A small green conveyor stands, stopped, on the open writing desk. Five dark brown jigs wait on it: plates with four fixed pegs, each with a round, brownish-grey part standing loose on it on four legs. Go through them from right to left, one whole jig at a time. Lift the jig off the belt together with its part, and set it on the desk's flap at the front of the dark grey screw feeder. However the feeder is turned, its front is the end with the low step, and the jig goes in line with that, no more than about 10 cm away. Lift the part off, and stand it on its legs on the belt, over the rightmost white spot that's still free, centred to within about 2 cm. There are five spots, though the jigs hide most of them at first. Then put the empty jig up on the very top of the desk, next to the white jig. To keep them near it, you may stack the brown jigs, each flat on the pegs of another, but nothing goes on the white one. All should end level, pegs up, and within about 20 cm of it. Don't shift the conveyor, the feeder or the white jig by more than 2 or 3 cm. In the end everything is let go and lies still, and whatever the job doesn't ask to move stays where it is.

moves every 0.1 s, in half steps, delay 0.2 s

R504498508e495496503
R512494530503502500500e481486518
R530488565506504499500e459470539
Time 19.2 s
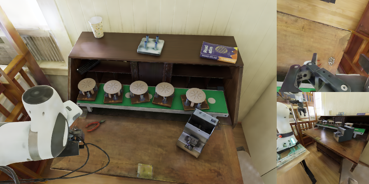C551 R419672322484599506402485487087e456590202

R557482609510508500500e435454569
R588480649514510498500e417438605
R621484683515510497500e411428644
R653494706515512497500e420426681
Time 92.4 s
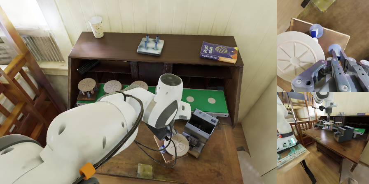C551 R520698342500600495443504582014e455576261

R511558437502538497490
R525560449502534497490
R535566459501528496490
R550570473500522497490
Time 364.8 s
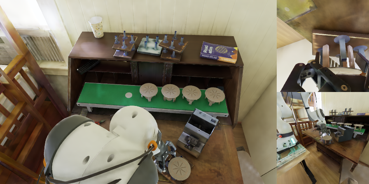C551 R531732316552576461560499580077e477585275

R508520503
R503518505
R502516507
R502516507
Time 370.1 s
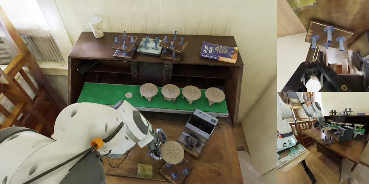C551 R521714328558577475539501592063e454577268

R438472568500456497490
R438474571500454497490
R439474574501454496490
R441476578501454496490
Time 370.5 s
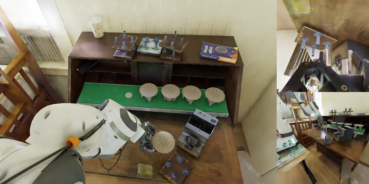C551 R512711337562578488517501598063e447576265

R442476579501454496490
R443478582501454496490
R443480582501454496490
R443480588501454496490
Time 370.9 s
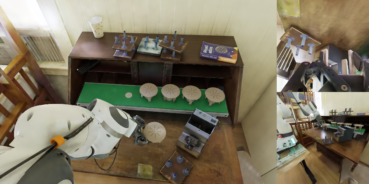C551 R503708348563578503495501600063e443576264

R442478592502454497490
R444478599502454497490
R445478602502454497490
R444482603501456498490
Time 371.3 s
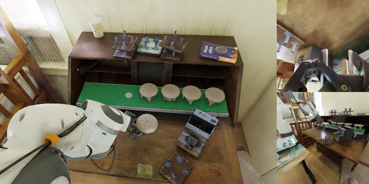C551 R494707358561577517473501596063e441576264

R442488605502456501490
R443494608500456503490
R445496612502456504490
R446500613502458504490
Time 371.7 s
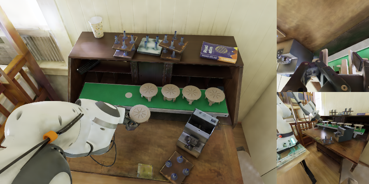C551 R486703369558576530452502588063e442576264

R446500616502458504490
R450502618502460504490
R450504621501460506490
R456506623501462506490
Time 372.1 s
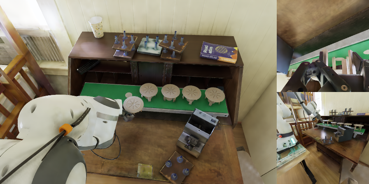C551 R479702380550576541434502576063e447577268

R459508626501462506490
R468512628502466507490
R475516625502468507490
R483518602502478507490
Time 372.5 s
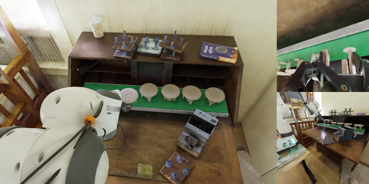C551 R473701394542576550421503561063e456579274

R495530590502482507490
R502538578502484504490
R507540572502486504490
R507538562502488504490
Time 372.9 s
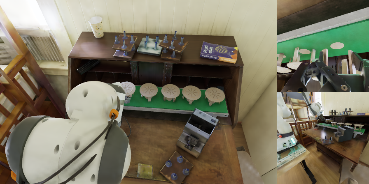C551 R471701405534577554414502551063e464583281

R506538551502492504490
R503538541502496504490
R502538532
R500536528
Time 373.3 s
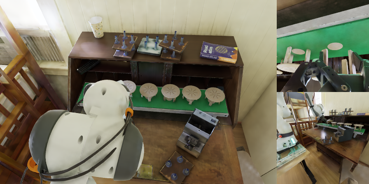C551 R472705409531577556411502546063e470587285

R502530527
R503528525505504504490
R504530527505504504490
R504530527505506504490
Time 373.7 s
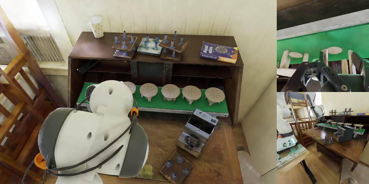C551 R471708410529578556410502544063e473589287

R504526527505506504490
R504522527505506504490
R506518525506508502490
R506514525506508502490
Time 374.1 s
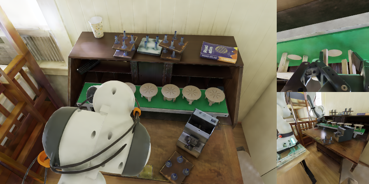C551 R471710410529578556410502543063e474590288

R504514524506508502490
R507514523504508501490
R507514521504506501490
R506512515
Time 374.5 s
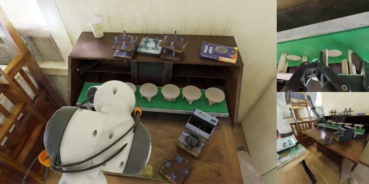C551 R471710411529577557410501544063e474590289

R503508510
R502502504
hold
R501498496
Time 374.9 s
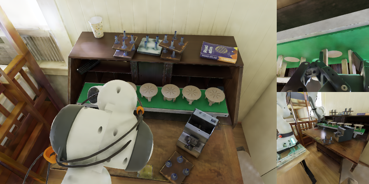C551 R472712414529577557411500546063e475592291

R499498494
R499498494
R499498494
R499498494
R499498494
R499498494
R499498494
R499498494498500499517
R499498494498500499517
R499496494498500499517
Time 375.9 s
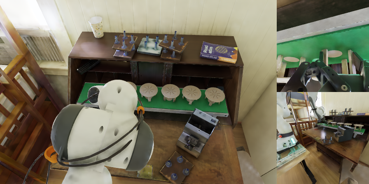C551 R472712414529576557411500546063e476593291

R501496496498500499508
R491488475
R482482458
R474474443
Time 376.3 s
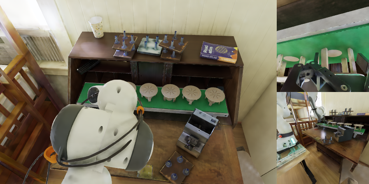C551 R472712414530576558411500546080e475592291

R471468434
R487468420500512503500
R501470409502522504500
R520478401501532506500
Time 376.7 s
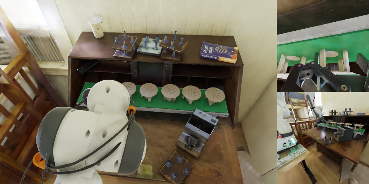C551 R468709408531576557411502546080e470588287

R534484399502540504500
R543490401500544503460
R549494406502548501460
R552496409502548501463
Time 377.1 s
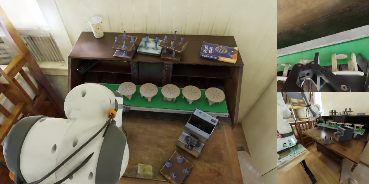C551 R470708395538577552419501558078e462582280

R551498413503548500473
R550500415503546500484
R550502417503546500494
R549502419503546502500
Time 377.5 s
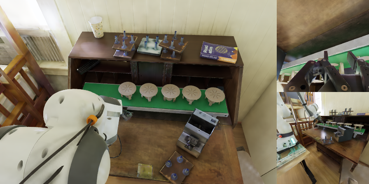C551 R479708382550576541435502576042e454579274

R548502420503546502500
R548502423503544502500
R547504425503544500500
R547506425503542502500
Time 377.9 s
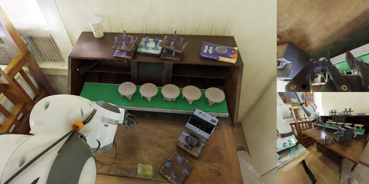C551 R487709369559576528455502589040e449577270

R546508426503542502500
R547508428503542502500
R547508428503540502500
R546508429503540502500
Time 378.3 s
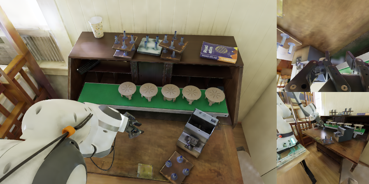C551 R495710357565575514477502597040e446577267

R543510430503538502500
R543510430503538502500
R542512431502536504500
R542512431502536504500
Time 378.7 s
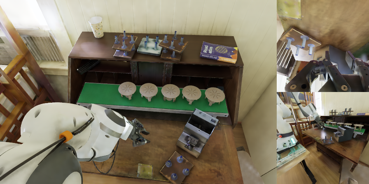C551 R503712344567574500498501600040e445576266

R542512431502534504500
R539512431502534504500
R539512431502532504500
R539512431503530502500
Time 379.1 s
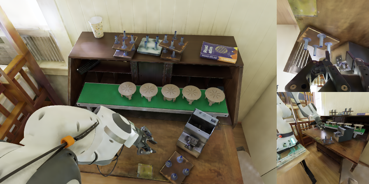C551 R511713332567573487518501598040e446576265

R539514431503528502500
R525512456503520505500
R523512462503516505500
R520514468503512505500
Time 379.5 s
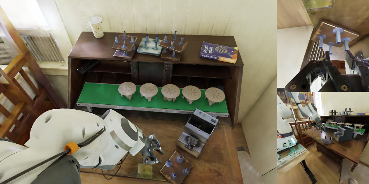C551 R517714320564573477533501594040e446576264

R520514468502512504500
R515512478502508504500
R514516488
R515520497
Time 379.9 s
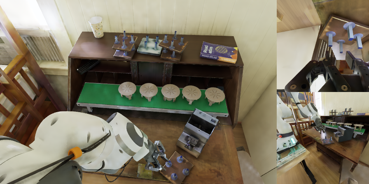C551 R521715312562573471541501591040e447576264

R516522500
R513526503503498505500
R511530506502500507500
R511534509504500508500
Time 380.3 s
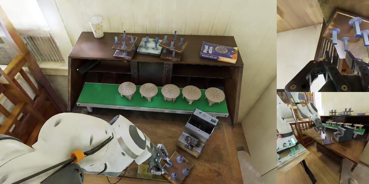C551 R523716309562572470543500590040e448576264

R510536510504498508500
R510534513504498508500
R506530515504498508500
R504526521504498508500
